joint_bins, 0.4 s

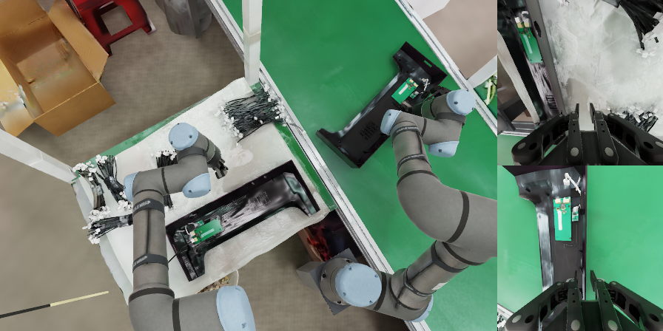R joints -136 -116 -106 -41 102 -331, 366 -758 46, 22 7 -97, -94 -26 -23, 28. L joints -107 -117 -91 -68 74 -100, 525 -109 109, -17 -23 -96, 98 -13 -15, 25. Camera 216 -30 1421, 20 -11 -97, -49 -87 0

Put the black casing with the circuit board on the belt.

128 128 128 128 128 128 77 106 82 194 116 159 123 52
